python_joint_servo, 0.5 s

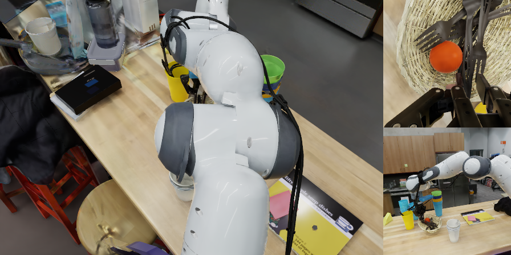R joints 33 40 15 -74 -4 104 -7, 495 -478 60, -6 20 -98, 60 79 13, 24. Camera -12 23 813, 46 -42 -78, -69 -73 -1
arm.servo_j([0.581, 0.701, 0.267, -1.293, -0.069, 1.811, -0.116])
arm.gripper.move(0.024)

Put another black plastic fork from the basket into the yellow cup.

arm.servo_j([0.581, 0.695, 0.271, -1.276, -0.078, 1.788, -0.100])
arm.gripper.move(0.000)
